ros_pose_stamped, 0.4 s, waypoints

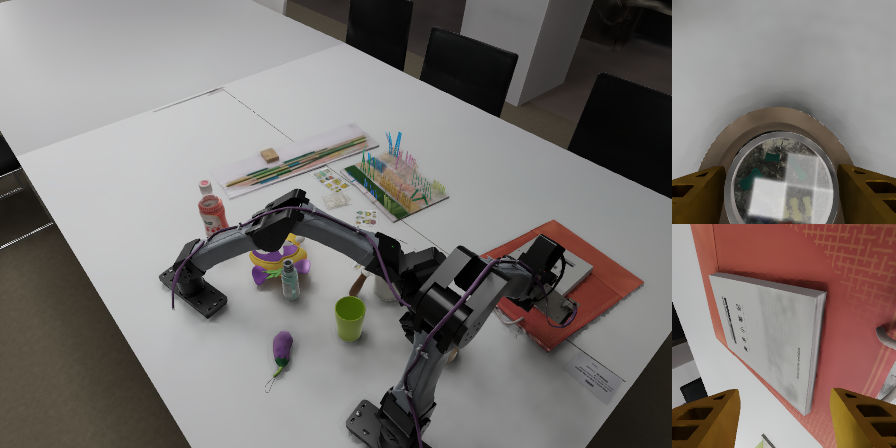R 458 -387 115, 69 -10 -72, -70 17 -69, 48. L 250 -264 44, -3 -67 -75, -100 4 1, 60. Camera -357 -445 956, 57 45 -69, 62 -78 0
right_pose: {position: {x: 0.4580, y: -0.3874, z: 0.1152}, orientation: {x: -0.582, y: 0.722, z: -0.273, w: 0.255}}
right_gripper: {position: 0.0481}
left_pose: {position: {x: 0.2502, y: -0.2639, z: 0.0445}, orientation: {x: 0.648, y: -0.673, z: 0.244, w: 0.260}}
left_gripper: {position: 0.0597}

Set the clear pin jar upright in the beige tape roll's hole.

right_gripper: {position: 0.0483}
left_pose: {position: {x: 0.2547, y: -0.2641, z: 0.0465}, orientation: {x: 0.658, y: -0.664, z: 0.248, w: 0.256}}
left_gripper: {position: 0.0487}
